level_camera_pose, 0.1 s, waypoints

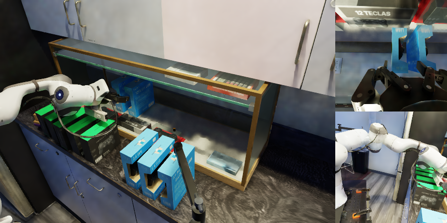R -262 600 1051, 50 48 72, -82 0 57, 80. Camera 793, -3 56 83, 100 6 0
R434650513550548572418500557080

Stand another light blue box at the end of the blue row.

R438650519549549572417500556082
